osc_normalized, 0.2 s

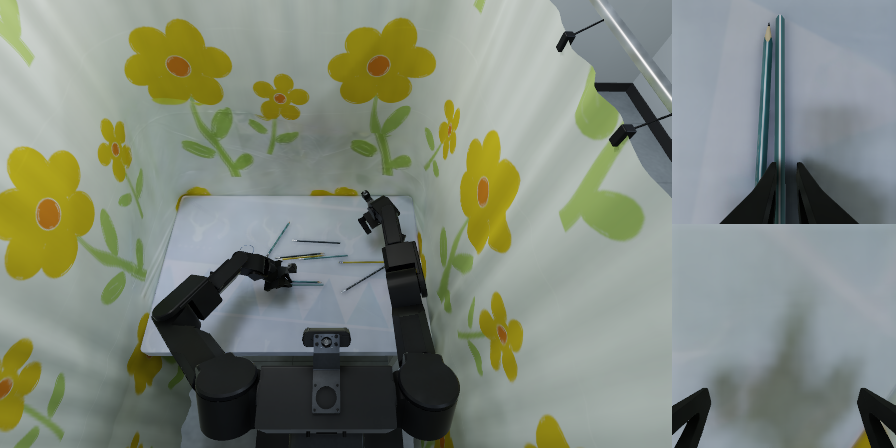R 667 -186 71, 25 -8 -97, 49 -85 20, 99. L 431 148 22, -1 -57 -82, -100 0 2, 13. Camera -105 -10 1269, 54 -1 -84, 0 -100 1

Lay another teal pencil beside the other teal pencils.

[0.000, 0.000, 0.000, 0.000, 0.000, 0.000, -0.98, 0.070, 0.010, 0.087, 0.049, 0.017, 0.135, 0.43]
